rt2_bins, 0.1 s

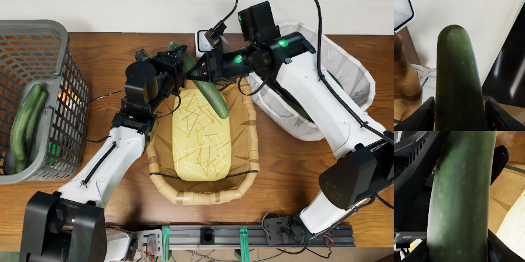R 389 27 277, 8 86 -51, 29 -51 -81, 34. L 453 48 276, 82 -55 -17, 21 1 98, 41. Camera 67 56 789, 33 -4 -94, -9 -100 2

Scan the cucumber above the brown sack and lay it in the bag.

0 128 129 128 128 127 128 255 128 128 128 128 128 128 55
